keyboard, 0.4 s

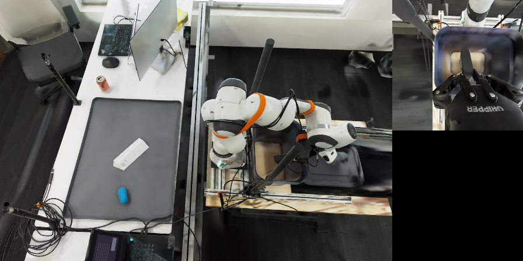R 488 1191 464, -36 93 6, 6 -4 100, 27. Camera 1463, 0 89 46, 100 0 0

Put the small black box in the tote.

> a16 f57 w5 k1 x27
